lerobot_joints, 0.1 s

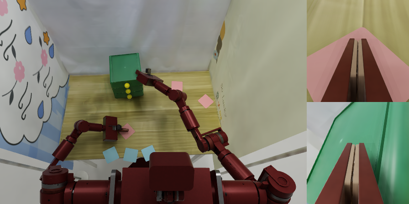R joints 151 -115 -91 -26 41 29 -5, 651 128 232, 66 68 -31, 30 -62 -73, 0. L joints 66 66 -53 -82 -85 61 70, 362 204 24, 7 -84 -54, -100 -9 1, 0. Camera -1 53 1313, 40 -1 -92, 0 -100 1
{"right_j1.pos": 150.9, "right_j2.pos": -114.6, "right_j3.pos": -91.2, "right_j4.pos": -26.4, "right_j5.pos": 40.6, "right_j6.pos": 29.2, "right_j7.pos": -5.1, "right_grip.pos": 0, "left_j1.pos": 66.3, "left_j2.pos": 66.3, "left_j3.pos": -53.0, "left_j4.pos": -82.0, "left_j5.pos": -84.8, "left_j6.pos": 61.4, "left_j7.pos": 70.1, "left_grip.pos": 0}

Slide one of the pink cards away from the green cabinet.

{"right_j1.pos": 151.0, "right_j2.pos": -114.6, "right_j3.pos": -91.3, "right_j4.pos": -26.9, "right_j5.pos": 38.6, "right_j6.pos": 29.9, "right_j7.pos": -3.6, "right_grip.pos": 0, "left_j1.pos": 65.6, "left_j2.pos": 64.9, "left_j3.pos": -53.2, "left_j4.pos": -86.2, "left_j5.pos": -84.3, "left_j6.pos": 62.4, "left_j7.pos": 65.8, "left_grip.pos": 54}
